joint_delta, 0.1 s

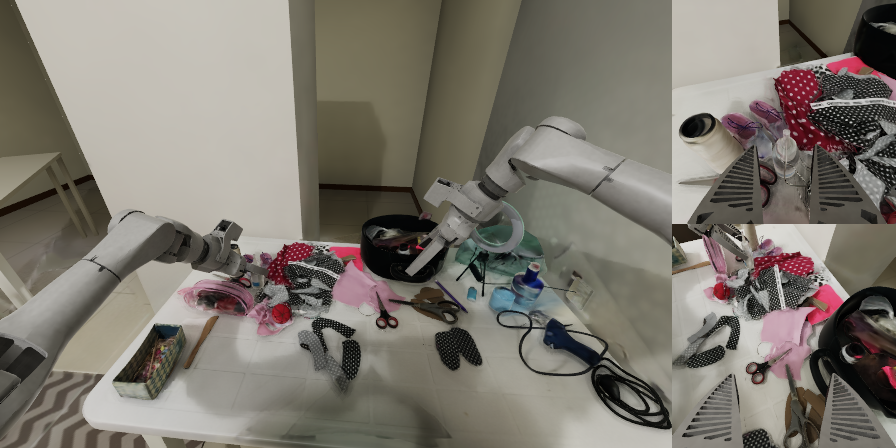R joints -6 -56 -54 -98 20 -63 67, 456 -184 191, 22 42 -88, 88 -47 0, 119. L joints 44 44 17 -92 -35 61 -18, 544 284 71, 62 -27 -73, -39 -92 0, 73. Base. Camera -119 28 616, 87 0 -50, 1 -100 1

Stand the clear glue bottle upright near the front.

L490509524511475484514499 B500500500
